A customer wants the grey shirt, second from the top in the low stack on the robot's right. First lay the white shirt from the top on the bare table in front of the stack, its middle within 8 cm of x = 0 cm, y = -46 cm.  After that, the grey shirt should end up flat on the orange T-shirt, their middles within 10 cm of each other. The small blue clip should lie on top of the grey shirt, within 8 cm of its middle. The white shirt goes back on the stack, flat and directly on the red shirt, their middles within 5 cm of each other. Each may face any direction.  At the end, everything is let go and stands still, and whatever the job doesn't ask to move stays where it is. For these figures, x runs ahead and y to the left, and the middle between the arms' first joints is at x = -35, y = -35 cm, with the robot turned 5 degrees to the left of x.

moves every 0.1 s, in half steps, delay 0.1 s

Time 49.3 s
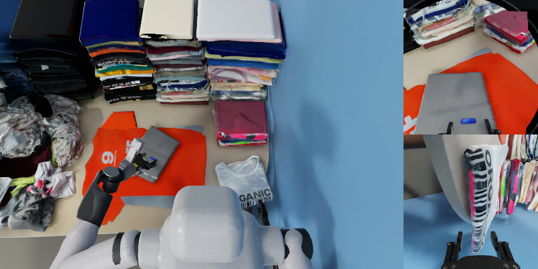C565 R570807307490540591496409540051e579720193 L442791359540571559583500444060e395733242

R495510532
R496506527
R498502523
R497502521
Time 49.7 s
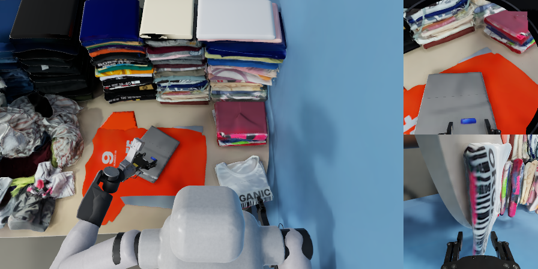C565 R569809312491540591496409540051e579724195 L442791359540571559583500444060e395733242

R497500521
R496498519
R497498514
R499496506500500500484
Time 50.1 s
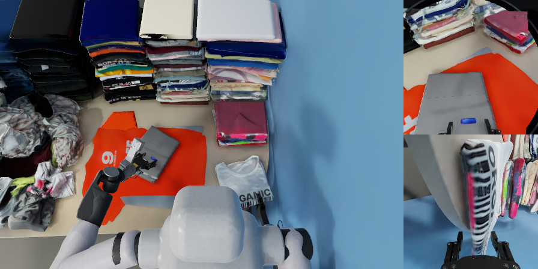C565 R569809315491540591496409540051e579726196 L442791359540571559583500444060e395733242

R499496498500500500484
R499492496500498500474
R499490496500498500482
R501490497500500500469
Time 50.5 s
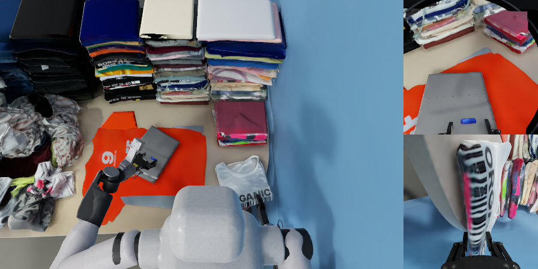C565 R569807315490540591496408540025e579725195 L442791359540571559583500444060e395733242

R499492496498500501476
R501496497500500500477
R500498500500500500477
R500500500500500500477
